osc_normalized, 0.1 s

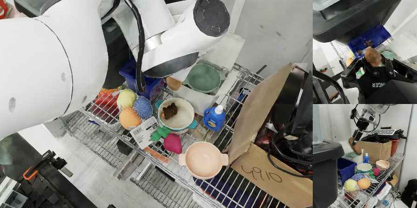R 766 8 254, 26 42 -87, 86 -51 1, 50. Camera 354 -291 856, 38 33 -86, 66 -75 0

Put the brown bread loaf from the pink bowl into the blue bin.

[0.000, 0.000, 0.000, 0.000, 0.000, 0.000, 0.75]
